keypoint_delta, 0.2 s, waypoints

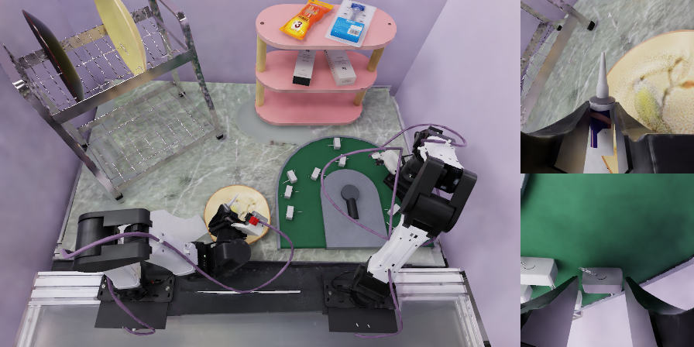R 484 918 450, 0 100 -3, 69 2 73, 49. L -73 876 383, 13 16 98, 73 65 -20, 26. Camera 962, 2 87 50, 100 -3 0

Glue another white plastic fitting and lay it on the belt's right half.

R495463504496500495502501502 L500500500481483505519517495
